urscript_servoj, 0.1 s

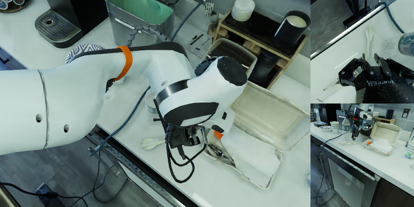R joints -17 38 -9 -80 11 107 2, 623 -246 57, -16 15 -98, 52 85 5, 42. Camera 390 -359 752, 34 31 -89, 66 -75 -1
servoj([-0.2889, 0.6695, -0.1562, -1.3992, 0.1861, 1.8704, 0.0349])
rq_move(134)

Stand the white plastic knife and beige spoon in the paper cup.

servoj([-0.2881, 0.6833, -0.1543, -1.4001, 0.1888, 1.8859, 0.0365])
rq_move(132)
